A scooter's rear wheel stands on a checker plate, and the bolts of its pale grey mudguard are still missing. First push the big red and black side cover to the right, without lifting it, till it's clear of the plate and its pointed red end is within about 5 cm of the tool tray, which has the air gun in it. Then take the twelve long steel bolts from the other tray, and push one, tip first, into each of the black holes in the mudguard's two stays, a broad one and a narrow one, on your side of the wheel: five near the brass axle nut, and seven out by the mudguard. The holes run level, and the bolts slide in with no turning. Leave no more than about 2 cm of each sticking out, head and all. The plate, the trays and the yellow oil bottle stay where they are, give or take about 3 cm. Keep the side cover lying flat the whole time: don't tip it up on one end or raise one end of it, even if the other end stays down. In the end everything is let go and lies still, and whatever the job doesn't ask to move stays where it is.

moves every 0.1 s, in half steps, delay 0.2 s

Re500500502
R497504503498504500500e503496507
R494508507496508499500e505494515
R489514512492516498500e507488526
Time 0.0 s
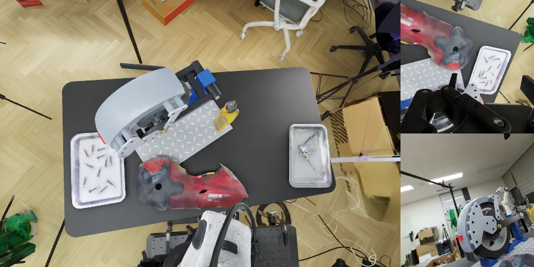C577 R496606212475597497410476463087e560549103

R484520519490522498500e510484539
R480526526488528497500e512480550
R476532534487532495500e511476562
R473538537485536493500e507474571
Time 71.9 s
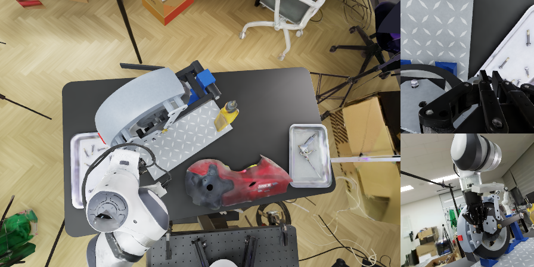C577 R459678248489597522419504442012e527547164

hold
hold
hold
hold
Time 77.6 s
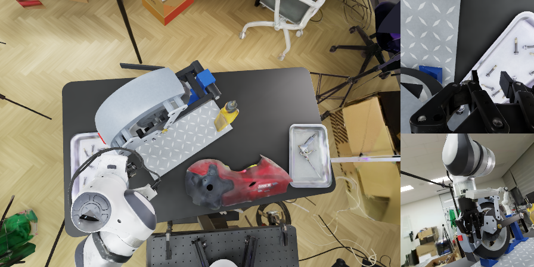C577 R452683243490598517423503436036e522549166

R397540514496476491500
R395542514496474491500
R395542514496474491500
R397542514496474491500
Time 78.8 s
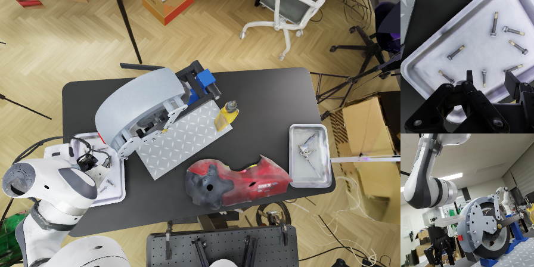C577 R418700244501600503448503415049e499573182

R452522512505490497500
R459522510505492497500
R465522509504494499500
R468520507504494499500
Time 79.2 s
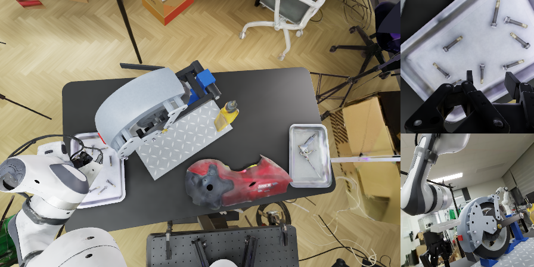C577 R413703245503600502451503413049e496578184

R470518508506494499500
R470518506506494499500
R470516506506494499500
R472512504506494499500
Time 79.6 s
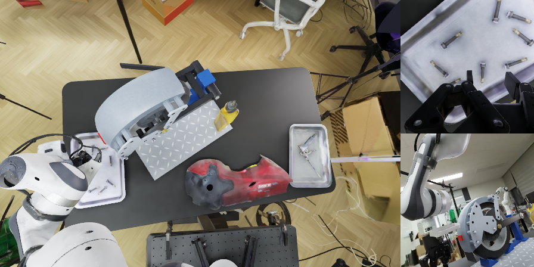C577 R411707247503600502452503413049e494582186

R477506503506494499500
R479502504506496499500
R481500502506496499500
R481498502506496499500
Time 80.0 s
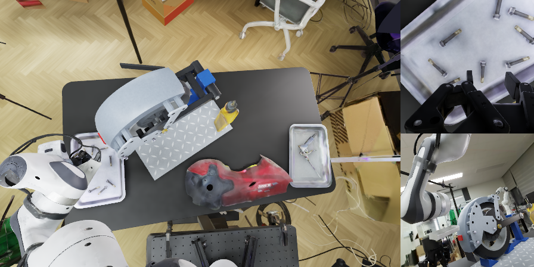C577 R410709247503600502452503412049e493584186

R482500500504496499500
R484500501
R490502500
R496502501
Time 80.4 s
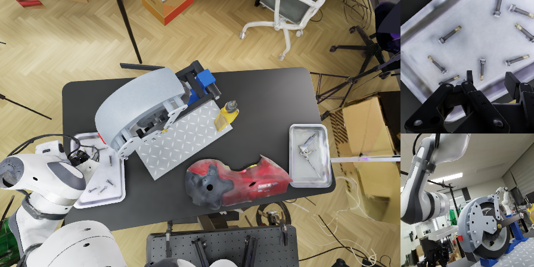C577 R408709247503600503453504412049e492585186

hold
R503500503
R503498503
R503498503
